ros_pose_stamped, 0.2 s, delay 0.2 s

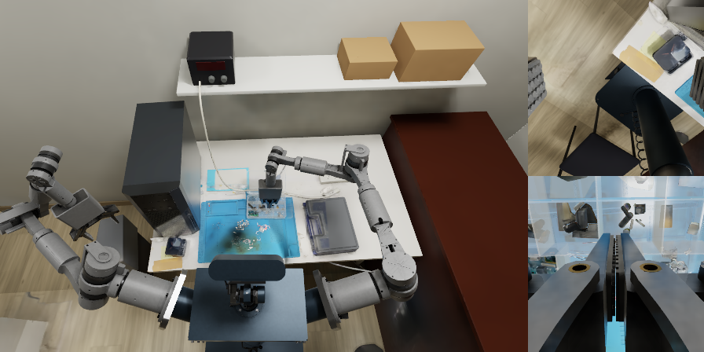R 422 -66 58, 0 0 -100, 0 -100 0, 0. L 199 502 325, -4 -3 -100, 68 -73 0, 81. Camera -134 -25 1243, 51 -1 -86, 0 -100 2
right_pose: {position: {x: 0.4219, y: -0.0657, z: 0.0575}, orientation: {x: 1.000, y: 0.002, z: -0.001, w: 0.002}}
right_gripper: {position: 0.0003}
left_pose: {position: {x: 0.1987, y: 0.5015, z: 0.3245}, orientation: {x: 0.930, y: 0.367, z: -0.023, w: 0.008}}
left_gripper: {position: 0.0806}

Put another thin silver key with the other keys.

right_pose: {position: {x: 0.4357, y: -0.0799, z: 0.0566}, orientation: {x: 1.000, y: -0.002, z: 0.000, w: 0.001}}
right_gripper: {position: 0.0000}
left_pose: {position: {x: 0.1987, y: 0.5016, z: 0.3245}, orientation: {x: 0.930, y: 0.367, z: -0.023, w: 0.008}}
